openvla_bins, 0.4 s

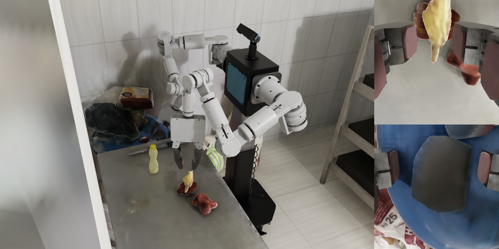R -192 84 2325, -41 66 62, -83 -56 4, 101. L 2 202 1603, -2 84 54, 100 6 -6, 53. Camera 1232, 0 -83 -56

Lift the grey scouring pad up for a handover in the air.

134 124 139 130 140 110 255 128 128 128 128 128 128 131
